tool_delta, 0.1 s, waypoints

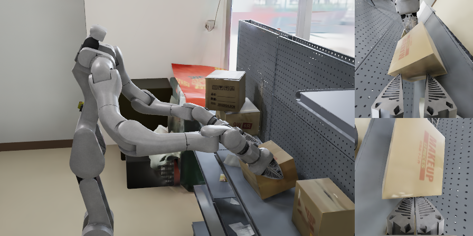R 404 759 1408, 70 65 31, 58 -76 28, 0. L 356 775 1636, 73 39 -57, -54 83 -12, 81. Base. Camera 875, 0 34 94, 100 0 0

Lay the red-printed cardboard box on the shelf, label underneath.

R491480522499495504500 L483510531477490486499 B500500500
